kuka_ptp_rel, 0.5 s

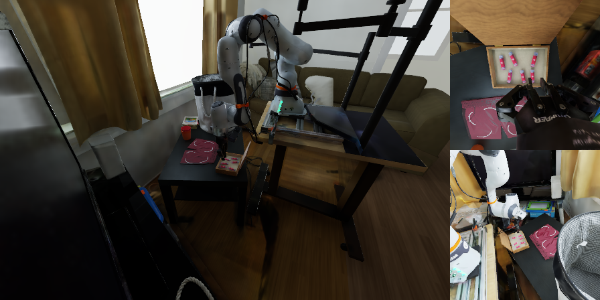R joints 40 57 5 -126 -12 180 51, 282 334 94, -11 0 -99, -4 100 0, 29. Camera -36 1172 744, 29 -78 -55, -94 -35 0

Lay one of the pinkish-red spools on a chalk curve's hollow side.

PTP_REL {A1 0.45, A2 5.47, A3 -0.29, A4 4.70, A5 0.45, A6 0.70, A7 -0.09}
GRIP(28.5)
